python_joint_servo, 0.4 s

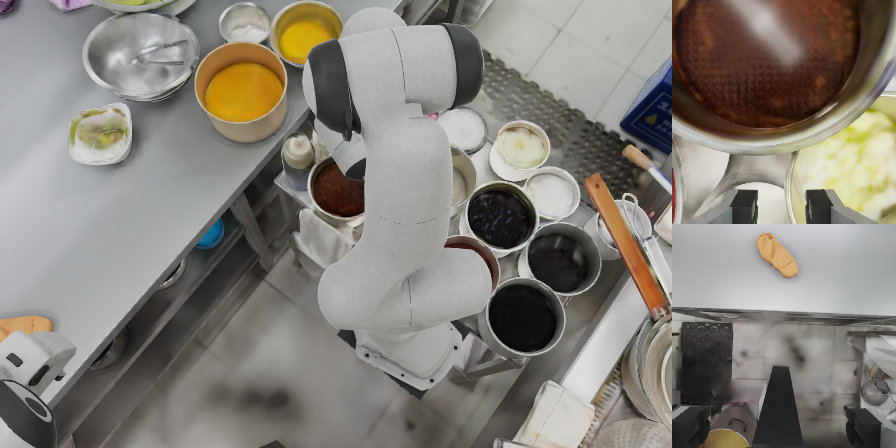R joints 1 -39 0 -159 -1 120 44, -326 -233 357, 0 1 -100, -4 100 1, 78. L joints -45 28 5 -154 70 183 -114, -190 499 40, 1 1 -100, -75 67 -1, 26. Camera 31 27 1306, -18 23 -96, 78 62 0
right.servo_j([0.018, -0.679, -0.004, -2.781, -0.017, 2.097, 0.771])
right.gripper.move(0.078)
left.servo_j([-0.784, 0.483, 0.081, -2.686, 1.223, 3.193, -1.991])
left.gripper.move(0.026)

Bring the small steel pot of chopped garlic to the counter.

left.servo_j([-1.000, 0.595, 0.273, -2.610, 1.296, 3.301, -2.119])
left.gripper.move(0.027)
